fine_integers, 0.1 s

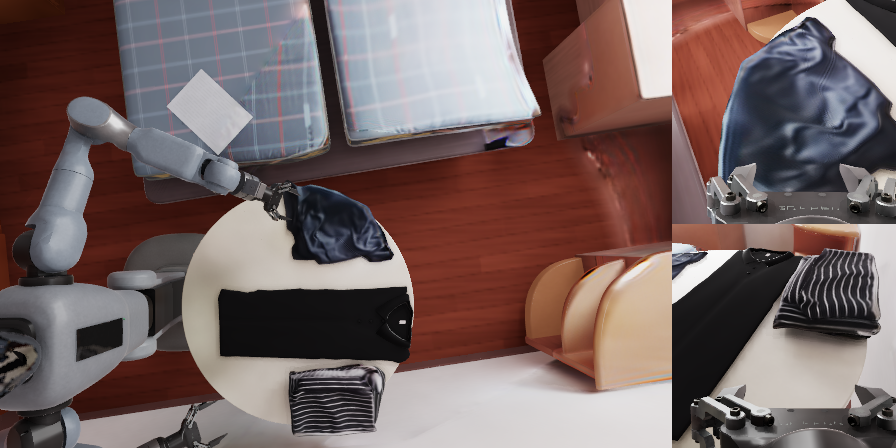R 296 -322 124, 77 23 -59, 28 -96 -1, 103. L 534 332 84, 58 -23 -78, -38 -93 -1, 82. Camera 687 196 1389, -1 6 -100, 100 -3 -2
29593,-32184,12375,-26600,-3710,-13426,10320,53439,33215,8414,28008,-5515,9877,8191

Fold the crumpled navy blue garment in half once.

29593,-32184,12375,-26600,-3710,-13426,10320,57319,33721,7728,28216,-5720,9493,7682
